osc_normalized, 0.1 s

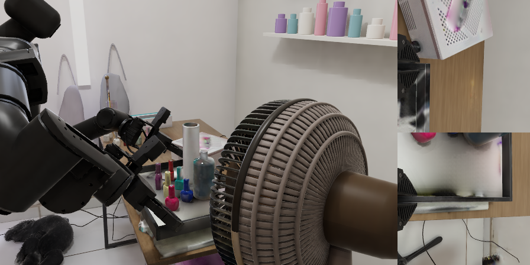R 342 -241 73, 65 0 -76, 0 -100 -1, 10. L 548 148 77, 82 0 -58, 0 -100 0, 10. Camera 75 -987 569, 39 87 -30, 91 -40 0

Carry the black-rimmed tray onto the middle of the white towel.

[0.000, 0.001, -0.033, 0.000, 0.000, 0.000, 1.00, -0.001, 0.001, -0.029, 0.000, 0.000, 0.000, 1.00]
